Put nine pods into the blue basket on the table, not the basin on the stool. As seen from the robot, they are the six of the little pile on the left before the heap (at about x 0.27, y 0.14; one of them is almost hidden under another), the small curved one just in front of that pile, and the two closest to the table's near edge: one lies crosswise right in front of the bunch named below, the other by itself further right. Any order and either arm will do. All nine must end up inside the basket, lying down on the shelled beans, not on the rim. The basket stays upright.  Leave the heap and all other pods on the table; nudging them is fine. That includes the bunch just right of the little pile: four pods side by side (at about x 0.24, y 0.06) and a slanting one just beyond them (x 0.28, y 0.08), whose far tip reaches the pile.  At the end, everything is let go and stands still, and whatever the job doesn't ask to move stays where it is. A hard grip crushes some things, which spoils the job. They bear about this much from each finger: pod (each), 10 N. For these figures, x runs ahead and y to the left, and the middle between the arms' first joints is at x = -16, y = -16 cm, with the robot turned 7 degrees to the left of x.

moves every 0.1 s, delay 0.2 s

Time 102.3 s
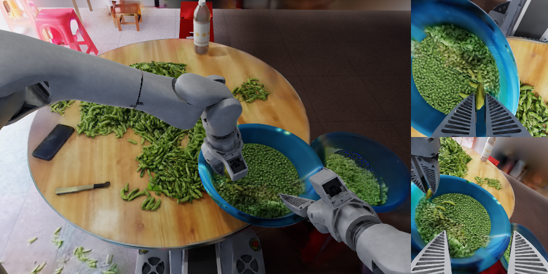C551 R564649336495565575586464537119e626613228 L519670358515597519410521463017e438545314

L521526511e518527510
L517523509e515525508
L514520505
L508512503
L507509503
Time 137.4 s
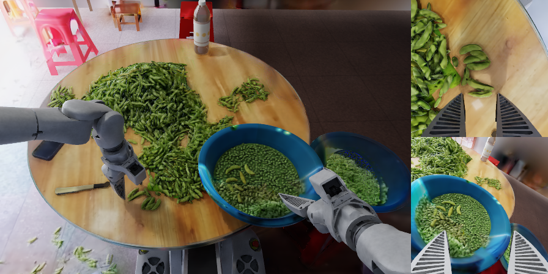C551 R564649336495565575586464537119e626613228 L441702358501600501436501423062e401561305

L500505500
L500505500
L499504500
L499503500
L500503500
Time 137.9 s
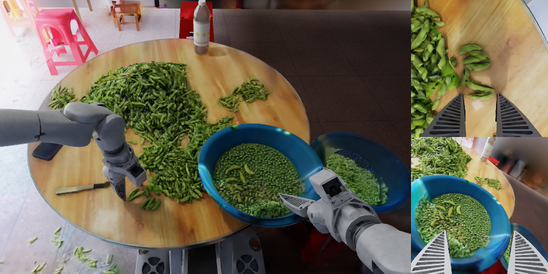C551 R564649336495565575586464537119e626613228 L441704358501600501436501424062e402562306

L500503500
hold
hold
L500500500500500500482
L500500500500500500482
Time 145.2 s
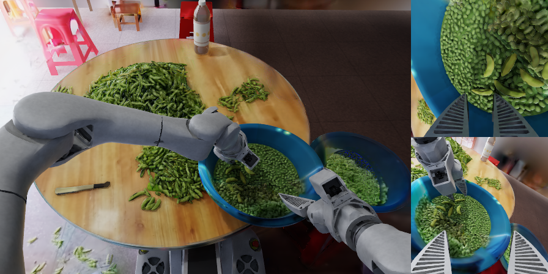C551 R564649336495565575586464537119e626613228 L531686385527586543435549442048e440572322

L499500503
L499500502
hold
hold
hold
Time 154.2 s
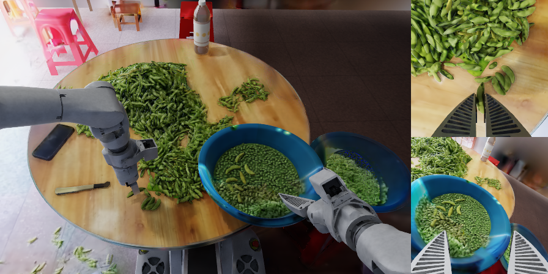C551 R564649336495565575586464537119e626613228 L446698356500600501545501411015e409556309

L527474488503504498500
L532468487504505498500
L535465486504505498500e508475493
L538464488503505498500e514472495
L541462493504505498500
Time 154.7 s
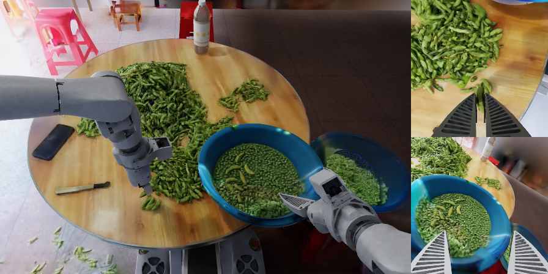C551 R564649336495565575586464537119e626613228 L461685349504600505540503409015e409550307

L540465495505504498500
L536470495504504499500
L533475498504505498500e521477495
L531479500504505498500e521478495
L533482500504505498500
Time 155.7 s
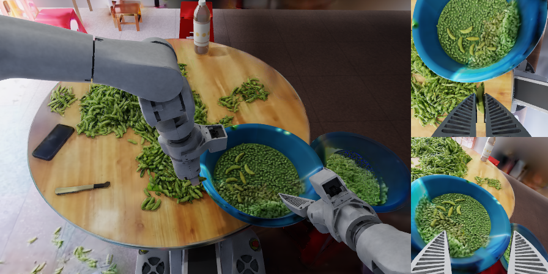C551 R564649336495565575586464537119e626613228 L497661345512598515526511404015e426532304

L537508506503504498500
L536511507503504498500
L535515510504504498500
L534517511504504498500
L533519511504504498500
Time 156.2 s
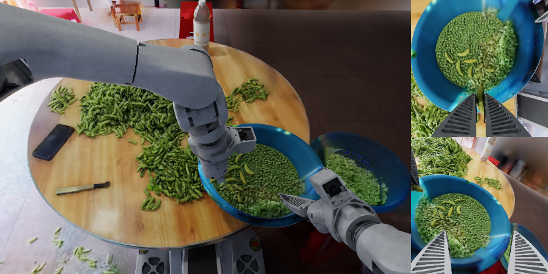C551 R564649336495565575586464537119e626613228 L514663349516597520520517403015e438534308

L533520511504504498500
L532521511504504498500
L530522512504504498500e518526512
L528524512503504498500e518528512
L527526511502503499500
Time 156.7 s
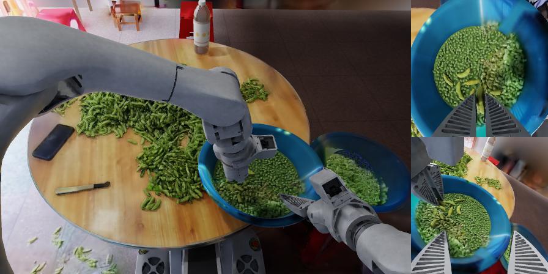C551 R564649336495565575586464537119e626613228 L530671355521594526513523404015e449541313

L517517505
L515514505
L516515509
L517516508
L511510504
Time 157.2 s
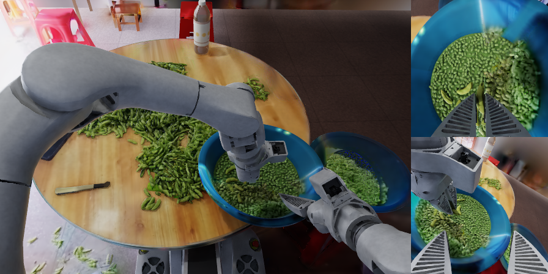C551 R564649336495565575586464537119e626613228 L540680360523593528510526404015e457550316

L509508504e505511502
L509509506e505512502
L507510503
L506508503
L505506503
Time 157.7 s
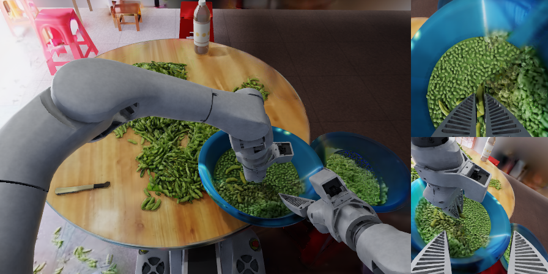C551 R564649336495565575586464537119e626613228 L545684362523593528510526404015e463555317

L504506503
L504505503
L504505504
L504505504
L504504503
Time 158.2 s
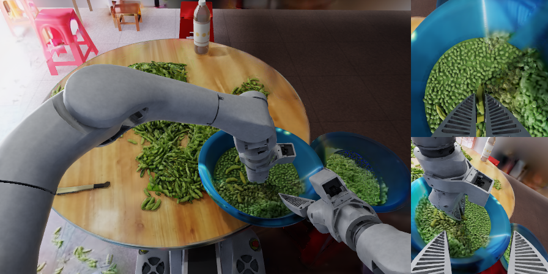C551 R564649336495565575586464537119e626613228 L547686363523593527510526404015e465557317

L503502502501501499506
L501502502501501499506
L500502501500500500505
hold
hold
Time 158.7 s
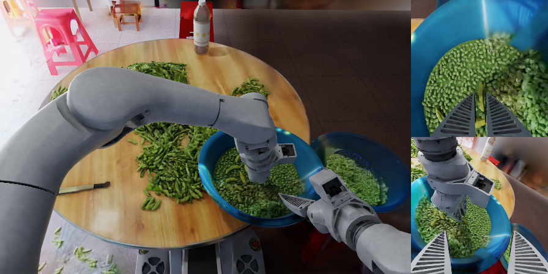C551 R564649336495565575586464537119e626613228 L548687364524593527510526404020e466558317

hold
hold
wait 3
L498487500
L497475499
L492463497500500500539
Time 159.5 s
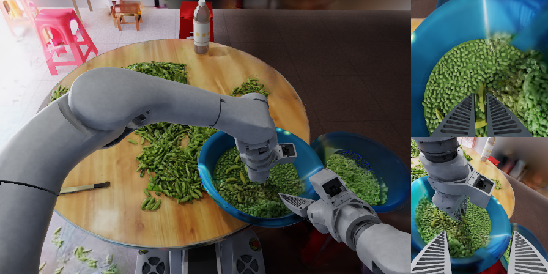C551 R564649336495565575586464537119e626613228 L548687364523593528510526404020e466558316

L486458496500500500539
L478455495500500500523e466475499
L471454494e460475498
L465456494
L465455494
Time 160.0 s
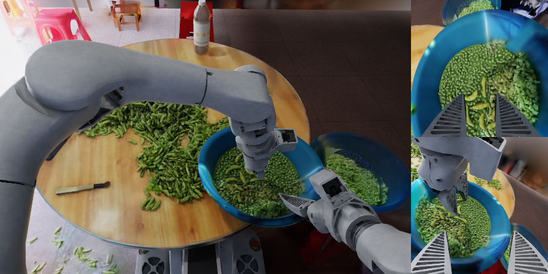C551 R564649336495565575586464537119e626613228 L542669362523593527509525404059e457547315

L479471498
L493488500
L500497498
L501499497
L501499497
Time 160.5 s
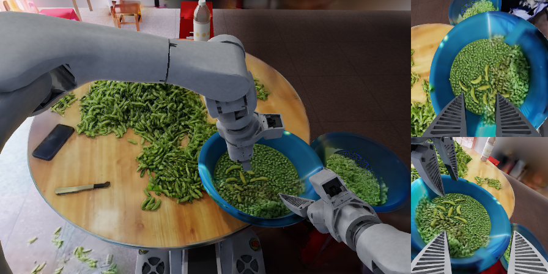C551 R564649336495565575586464537119e626613228 L531656360523593528510526404059e445539312

L501499497
L501499498
L500499499
hold
hold
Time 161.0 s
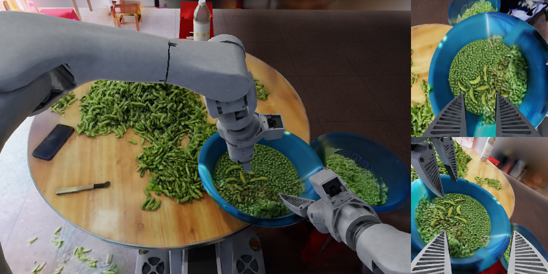C551 R564649336495565575586464537119e626613228 L531656359523593527510526404059e445539312

hold
hold
hold
hold
hold
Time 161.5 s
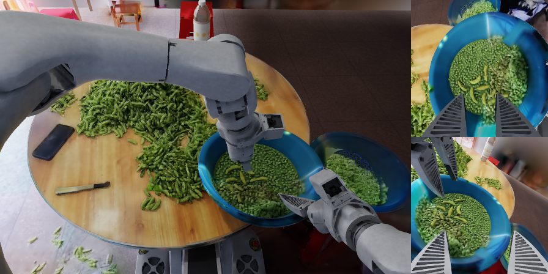C551 R564649336495565575586464537119e626613228 L531656359523593527510526404059e444538312

hold
hold
hold
hold
hold
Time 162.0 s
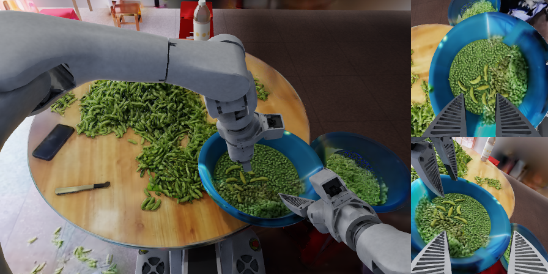C551 R564649336495565575586464537119e626613228 L531656359523593527510526404059e444538312

hold
hold
hold
hold
hold
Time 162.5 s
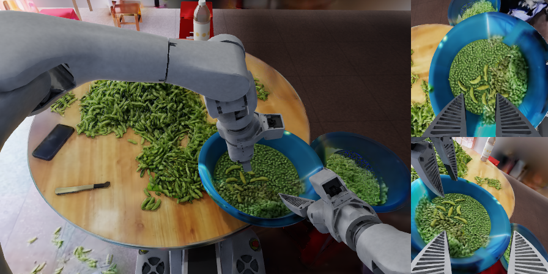C551 R564649336495565575586464537119e626613228 L531656359523593527510526404059e444538312

done
